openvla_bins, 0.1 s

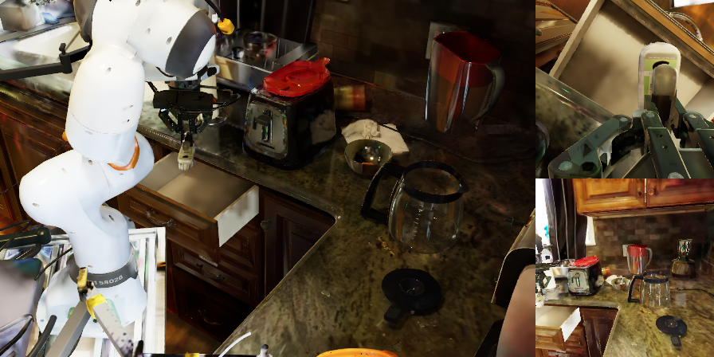R -203 -97 1543, -3 81 59, -100 -4 0, 17. Camera 902, 0 -81 -58

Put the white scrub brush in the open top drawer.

125 134 136 128 129 128 0
